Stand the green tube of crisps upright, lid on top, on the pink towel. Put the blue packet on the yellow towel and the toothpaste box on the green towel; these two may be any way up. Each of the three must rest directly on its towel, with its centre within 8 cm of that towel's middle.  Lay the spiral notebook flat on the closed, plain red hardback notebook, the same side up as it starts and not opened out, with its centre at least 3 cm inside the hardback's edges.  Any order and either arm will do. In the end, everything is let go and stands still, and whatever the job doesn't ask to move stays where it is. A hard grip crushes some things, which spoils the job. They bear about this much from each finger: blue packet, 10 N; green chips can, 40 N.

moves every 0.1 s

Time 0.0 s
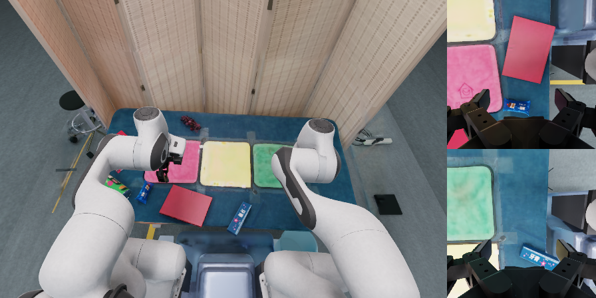C557 R564704347501600496495496400085e558616232 L442702355501600498492498400085e432617238

R491510497500494501495 L491510501500492500479
R483520495499488503495 L482521503500484500479
R474530493499482504500 L474531504500477500482
R468537491499479505500 L470539503499474500492
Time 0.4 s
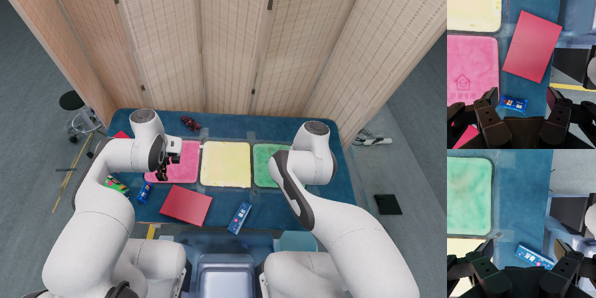C557 R560707346500600495505495400080e559616233 L437705356502600499506499400064e434616239

R466540491499478506500 L469543503499473501500
R466541490499478506500 L470543503499472501500
R467540491499478507500 L470542504499472501500
R467539491499478507500 L470541504499472501500
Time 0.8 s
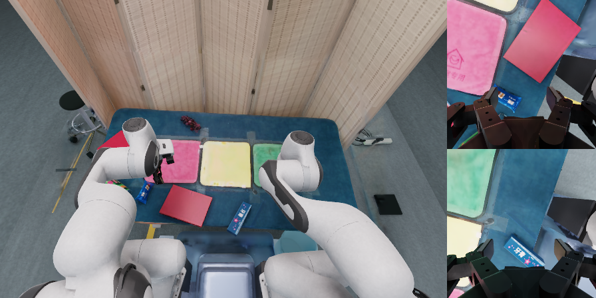C557 R551718344498600493527494404080e562614236 L428716357502600500534499406064e437614245

R467539491498479507500 L469541504499472501500
R467539491498479507500 L469541504499472501500
R467539491498479507500 L469542504498472501500
R467539491498478507500 L469542504498472501500
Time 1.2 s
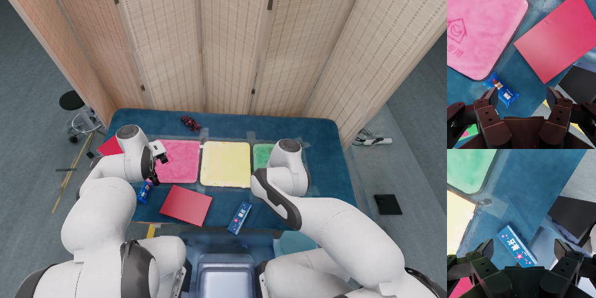C557 R542728341495599490547494412080e565612242 L419726359501600501559500419064e439611253

R468539490498478507500 L470542504498472500500
R468539490498479507500 L470543504498472501500
R468539490498479507500 L470543504498472501500
R469539490498479507500 L470543504498472501500
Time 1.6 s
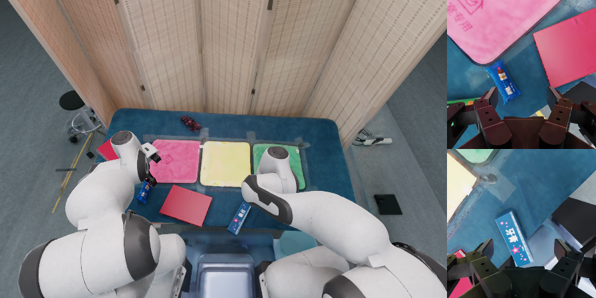C557 R533738339493599488566495425080e565610251 L411737360501600501579500439064e438609265

R478529493498485505500 L479533502498481500500
R480528494499486505500 L480530503498483500500
R481525495499487505500 L481527504499483501500
R480524495499487505500 L481525505499483501500
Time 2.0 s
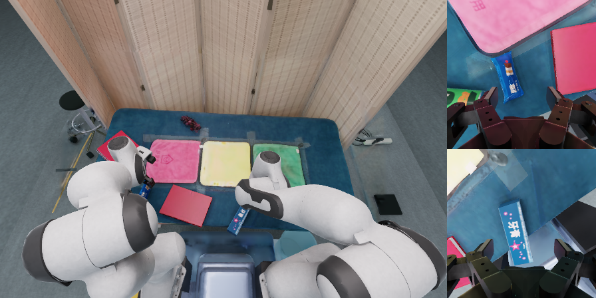C557 R527745337491599485576497435080e563609260 L405744361501600501589500454064e435608274

R485519495499491504500 L485520504499487501500
R487517496499492503500 L486519504499489500500
R489515498499493503500 L487517504499491500500
R489514499500493503500 L488516504499491500500
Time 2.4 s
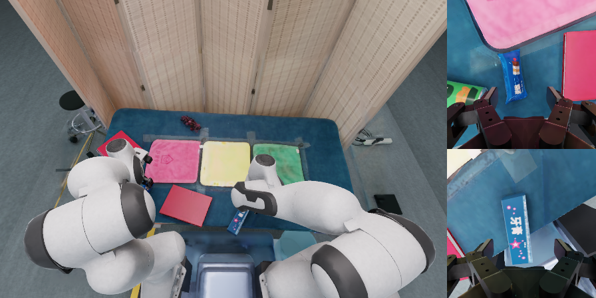C557 R524749336491598483581498442080e561608265 L402748361501600501593500464064e433608279

R489513499500494503500 L489515504499492500500
R489512499500494503500 L489515504499492500500
R489511499499495503500 L490514503499492500500
R489511500499495503500 L490514503499492500500
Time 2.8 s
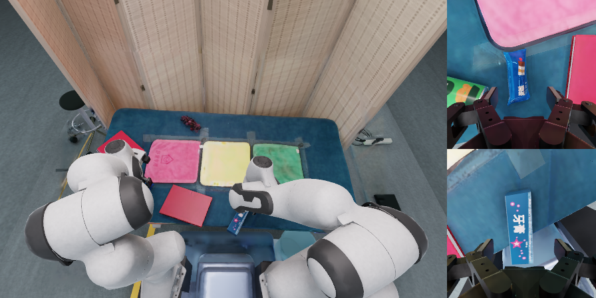C557 R522752335491598483584499447080e560608268 L400751362501600501596500471064e432609283

R490510501499496503500 L491514502499493500500
R492509501500497502500 L492511502499495500500
R495507501 L494509502499497500500
R496505501 L495507502
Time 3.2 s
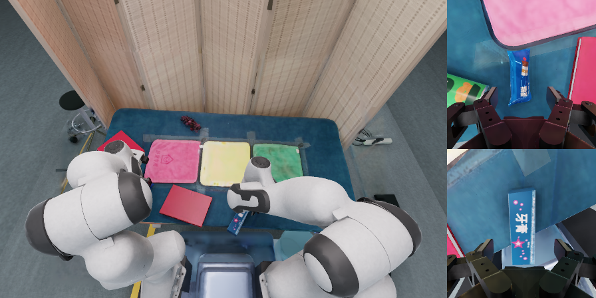C557 R521753335491598482586499449080e559608270 L398752362501600501597499474064e431609285

R496504501 L496506502
R496503501 L497506502
R496503501 L497506501
R497503501 L497506501
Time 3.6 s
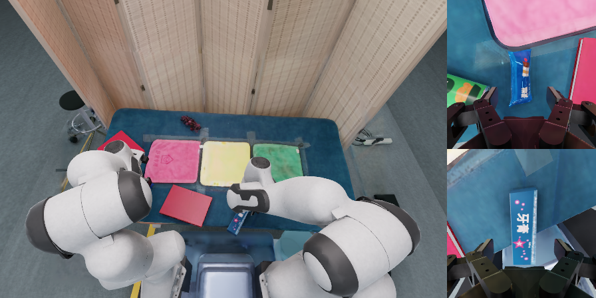C557 R520754335490598482586500449080e559608271 L398753362501600501597499475064e430609286

R498503501 L497504501
R499502501 L498502500
hold
hold
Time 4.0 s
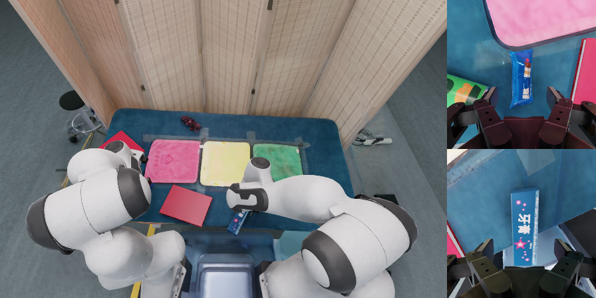C557 R520754335489598482586500449080e558608272 L398754363501600500597499476064e429610288

hold
hold
hold
R499514497 L500514500
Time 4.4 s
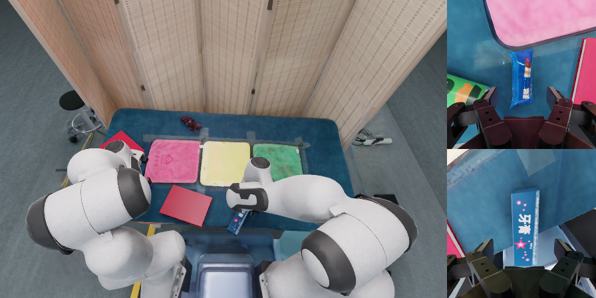C557 R520754335489598482586500449080e558609273 L397754363501600500597499476064e429610289

R499528495500499500500 L500528500
R500531494 L500531500
R501535491 L501537498
R501533492 L502536498
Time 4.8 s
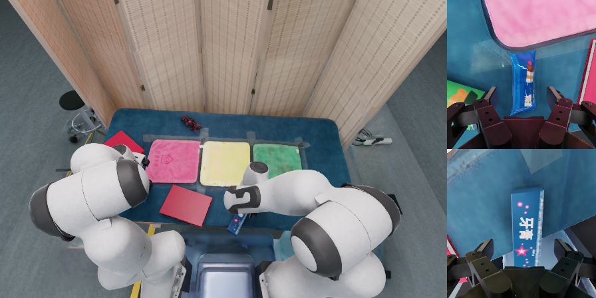C557 R519762334489598482586501450080e553610279 L397762363500600501597500476064e426611295

R500530493 L501532499
R500522494 L501523500
R499518495 L501519502
R497515497 L500516503
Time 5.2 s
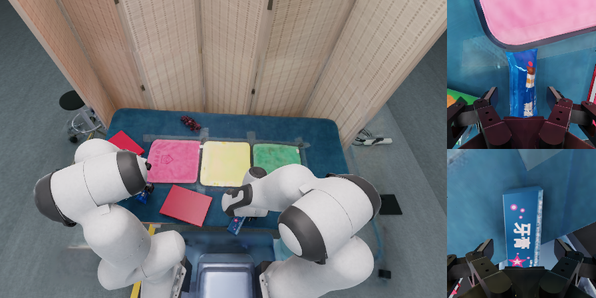C557 R520769333489598482586500449080e548611286 L397769362500600500597500476064e423614302

R496513498 L500514503
R495512498 L501514503
R495512498 L501513502
R495511498 L501513502
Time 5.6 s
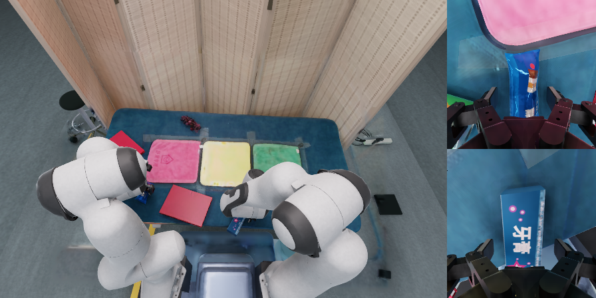C557 R519772332489598482586500449080e546613289 L397772362500600500597500476064e422616306

R496511498 L501513502
R496509498 L501511502
R496506498 L501508502
R496504499 L502505503
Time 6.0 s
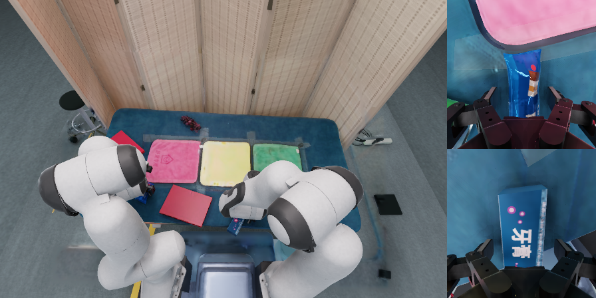C557 R519775332490598482586500450080e544614292 L397774362500600500597500476064e421617308

R496502499 L502503503
R496501500 L502502503
R497500499 L502502502
R497500499 L502501501
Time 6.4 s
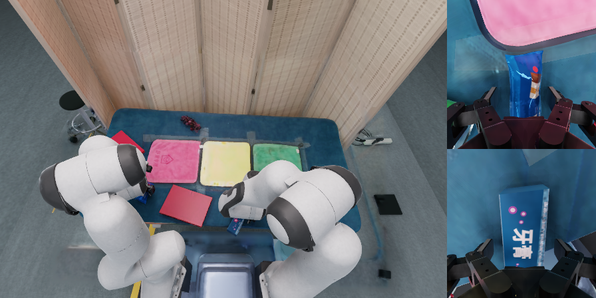C557 R519775332490598482587500450080e543614292 L397775362500600500597500476064e421617309

R498500499 L503501501
L502500501
hold
hold
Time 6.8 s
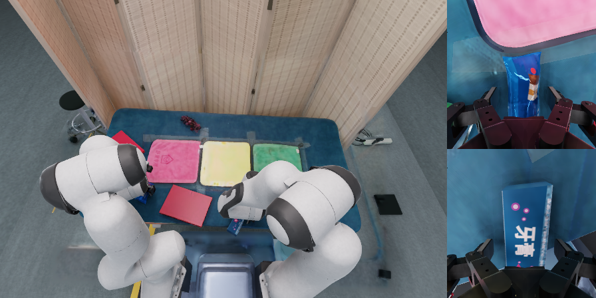C557 R518775331490598482587500450080e543614292 L397775363501600500597499476064e421617309

hold
hold
hold
hold
hold
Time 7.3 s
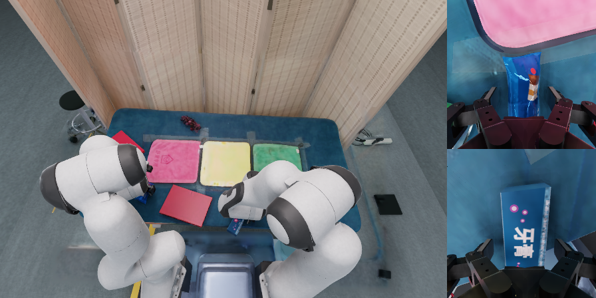C557 R518775332490598482586500450080e543614292 L397775363501600500597499476064e421617309

hold
hold
R500500500500500500460 L500500500500500500468
R500500500500500500460 L500500500500500500468
R500500500500500500460 L500500500500500500472
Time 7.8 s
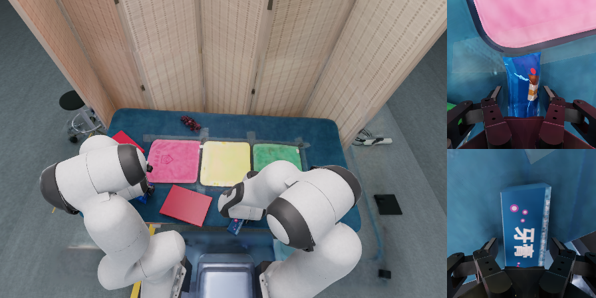C557 R518775332490598482587500450068e543614292 L397775363501600500597499475051e421617309

R500500500500500500460 L500500500500500500481
R500500500500500500460 L500500500500500500490
R500500500500500500460
R500500500500500500460
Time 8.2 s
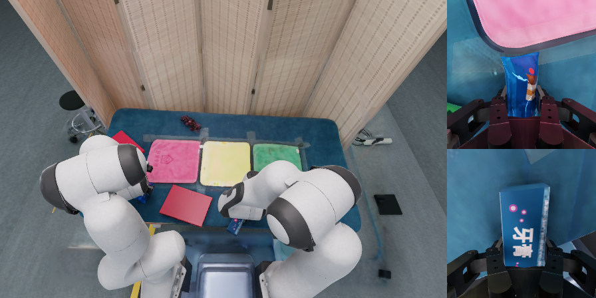C557 R518775332490598482587500450046e543614292 L398775363501600500597499475032e421617309

R500500500500500500460
R500500500500500500460
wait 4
R500494500 L500494499
R500487500 L500487499
R500474500 L500473499
R500460500 L500460499
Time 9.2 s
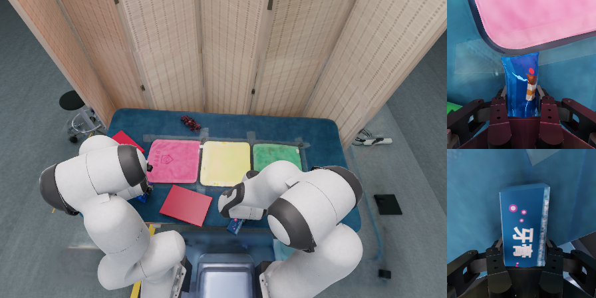C557 R518773332490598482587500451046e545613290 L397773364501600501597500475032e422616307

R500450498 L501451497
R501444496 L501446496
R504455493 L501458493
R506469491 L501472490
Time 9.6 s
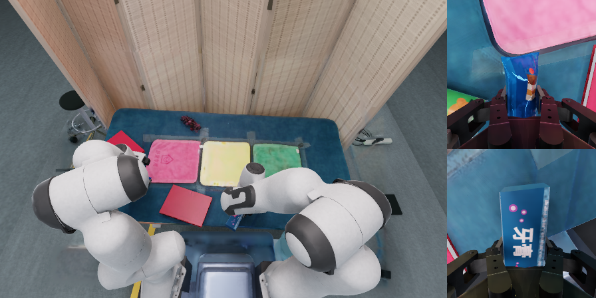C557 R516762334489598482587501451046e552610281 L397761366501600502597499475032e426612297

R508482490 L501486488
R508491490 L502494487
R508494491 L501497490
R507494492 L500497495
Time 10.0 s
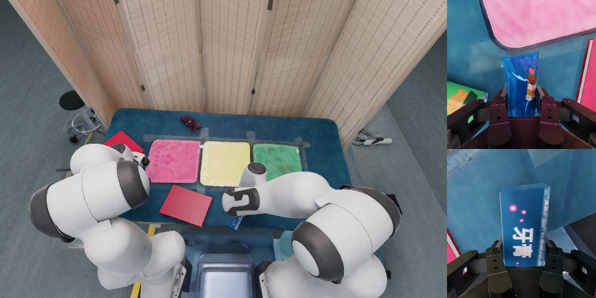C557 R517760333489598482587501451046e554609277 L398759363501600500597499475032e427611293

R505493494 L500497499
R502493496 L500498501
R500495498
R499497499
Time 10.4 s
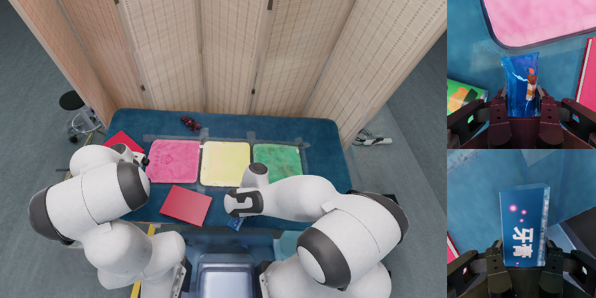C557 R518758332489598482586500450046e556609274 L398759363501600500597499475032e428611292

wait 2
R499502500
R499502500
R499502500
R499502500
R499502500
R499502501
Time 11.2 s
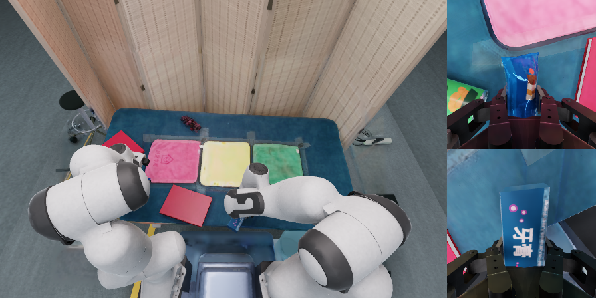C557 R518758331489598482586500450046e556609273 L398759363501600500597499475032e428611292

R499502501
R500502501
R507502512 L513501507500497500500
R515502522 L526500514500494500500
R521501532 L539500520500492500500
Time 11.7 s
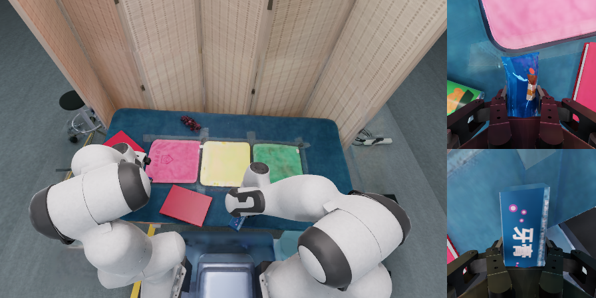C557 R520758333490598483586500449046e556609275 L401759364501600500598499479032e428611293

R519501530 L535500519500494500500
R521501533 L536500520500493500500
R522501534 L535500522500492500500
R525500537 L539501524499490500500
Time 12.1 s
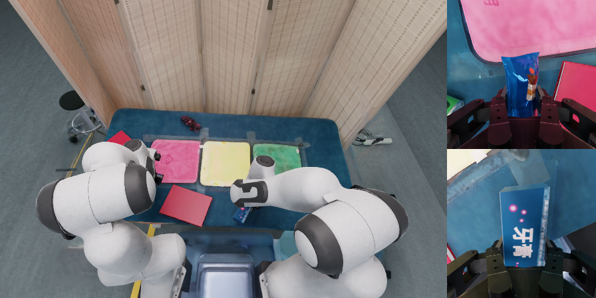C557 R526758341490598483586500448046e556609279 L412758369500600501599500487032e431611293

R521500531 L532501521499493500500
R521501532 L534502522499492500500
R522501533499497501490 L535503523499492500500
R525501537499497500490 L540503525499490500500
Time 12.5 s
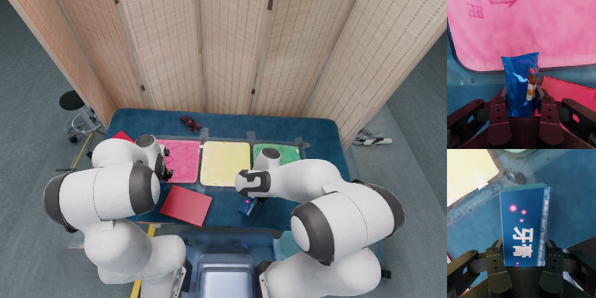C557 R532758350489598483586500448046e556610283 L423758374500600501600500496032e432611296

R521501531 L533503521499493500500
R522501532 L535503522499492499500
R522501533 L536503523499492499500
R525501536 L541503526499490499500
